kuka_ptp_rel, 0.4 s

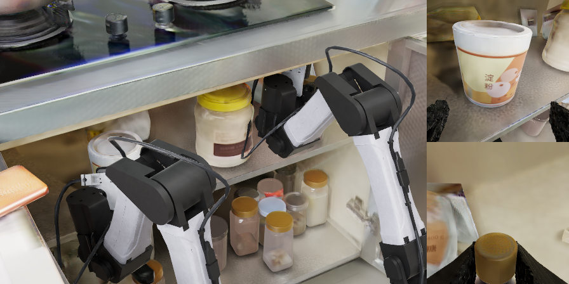R joints 4 121 67 61 66 -9, 499 -312 143, 46 -89 6, -89 -46 4, 34. L joints 18 103 34 58 48 6, 424 194 66, 85 -51 -14, -50 -86 6, 93. Camera -601 515 861, 75 -39 -54, -48 -88 -2

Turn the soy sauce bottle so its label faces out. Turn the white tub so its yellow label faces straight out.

R: PTP_REL {A1 -0.04, A2 0.01, A3 0.02, A4 -0.41, A5 -0.09, A6 0.23}
R: GRIP(22.7)
L: PTP_REL {A1 0.06, A2 -0.01, A3 0.17, A4 -0.12, A5 0.16, A6 -0.33}
L: GRIP(94.0)
